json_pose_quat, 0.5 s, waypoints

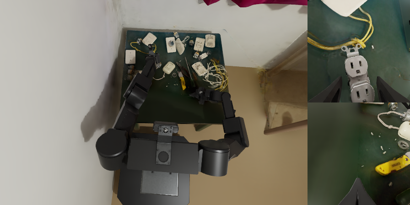R 409 -195 72, 21 80 -57, 98 -16 14, 0. L 703 80 31, 64 -5 -77, 15 -97 19, 50. Camera -12 46 1195, 30 1 -96, 7 -100 1
{"right": {"position": [0.409, -0.195, 0.072], "rotation": [0.253, -0.654, -0.597, -0.391], "gripper": 0.000}, "left": {"position": [0.703, 0.080, 0.031], "rotation": [0.063, 0.935, 0.103, 0.335], "gripper": 0.050}}

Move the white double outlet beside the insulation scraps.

{"left": {"position": [0.700, 0.080, 0.024], "rotation": [0.061, 0.936, 0.104, 0.332], "gripper": 0.041}}
